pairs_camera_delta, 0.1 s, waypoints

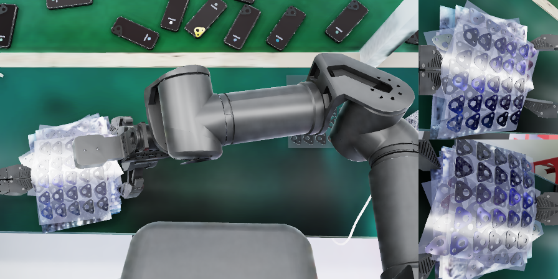R -200 52 825, -47 27 84, -21 -96 19, 105. L -369 83 806, 56 2 83, 24 95 -19, 0. Camera 861, -3 -17 -98

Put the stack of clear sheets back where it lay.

R: position x=+20 y=-58 z=+9 rotation rx=+0.4 ry=-1.5 rz=+0.5 grip=-2 | L: position x=+40 y=-62 z=+10 rotation rx=+0.8 ry=+1.3 rz=+1.2
